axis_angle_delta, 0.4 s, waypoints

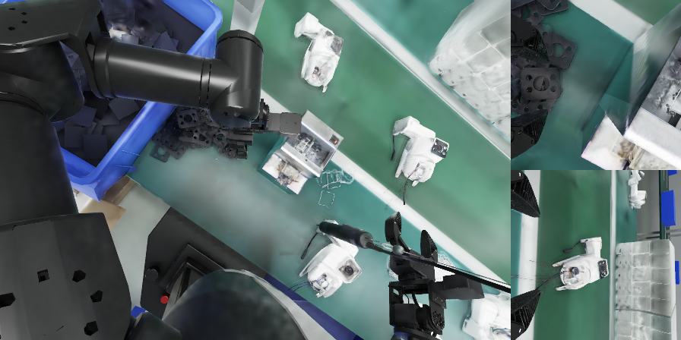R 415 -295 174, 89 5 -46, 5 -100 -1, 92. L 343 194 50, 9 -18 -98, -86 -50 1, 62. Camera 162 200 752, 18 -11 -98, 57 -80 20

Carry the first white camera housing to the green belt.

right position: -11.9 1.3 0.4; rotation: -0.09 0.17 -0.98 4.7
left position: 0.1 0.3 -0.1; rotation: 0.99 -0.17 0.00 0.5; gripper: 6.2
